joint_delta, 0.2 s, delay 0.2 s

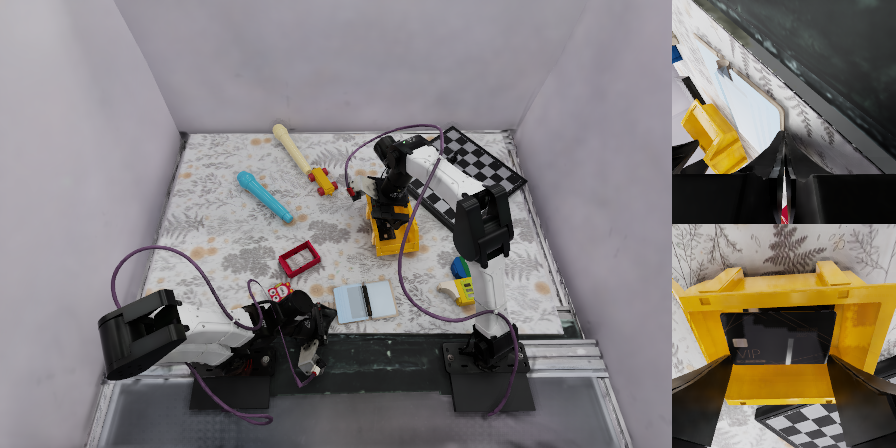R joints 27 125 109 -70 -14 -66, 377 -103 82, -5 25 -97, 100 6 -4, 85. L joints -65 65 4 17 13 102, 111 63 11, 11 -73 -67, -9 66 -74, 0. Camera -195 54 953, 53 0 -85, -1 -100 -1

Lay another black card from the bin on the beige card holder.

R506466480490504502495 L501503501497502501500
